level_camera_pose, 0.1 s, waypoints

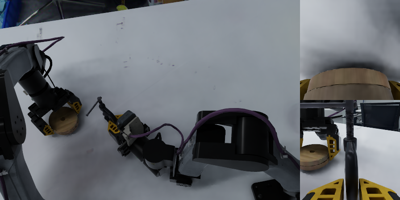R -97 750 306, -70 7 71, 71 -1 71, 13. L -252 789 326, 29 91 -29, 70 1 72, 80. Camera 806, 0 90 44, 100 0 0
R476687327430507571571499571013 L437697332529591471570501572080

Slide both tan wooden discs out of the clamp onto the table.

R476690326429510569570499572000 L437696332529591472569500572039
